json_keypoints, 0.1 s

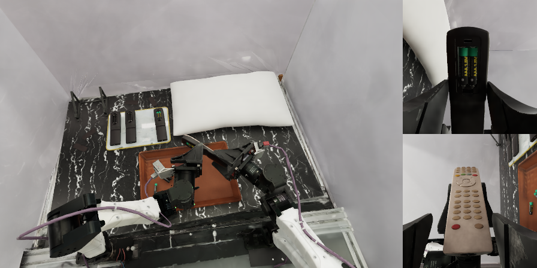R 235 -122 232, 74 68 -1, -2 0 -100, 82. L 272 -57 229, 100 -8 0, 0 -1 100, 49. Camera -83 -50 917, 52 -3 -85, -8 -100 -1
{"right": {"points": [146.3, -203.4, 233.7, 235.7, -122.2, 282.8, 233.9, -122.5, 181.2]}, "left": {"points": [152.0, -46.6, 228.7, 271.4, -57.2, 263.4, 271.6, -56.5, 194.5]}}

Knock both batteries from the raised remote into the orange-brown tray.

{"right": {"points": [145.5, -202.6, 231.6, 235.0, -121.2, 278.2, 232.6, -121.6, 180.1]}, "left": {"points": [151.5, -46.3, 227.3, 271.1, -57.2, 240.6, 271.1, -56.7, 213.8]}}
